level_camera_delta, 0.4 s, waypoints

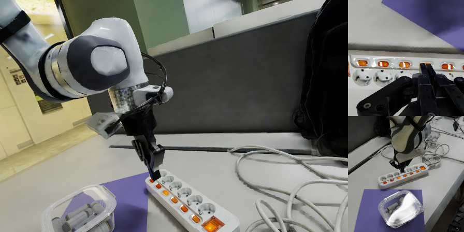R -104 244 430, 1 100 -1, -56 2 83, 0. Camera 352, -6 25 97, 97 22 0

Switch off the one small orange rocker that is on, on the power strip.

R499517515501503501499
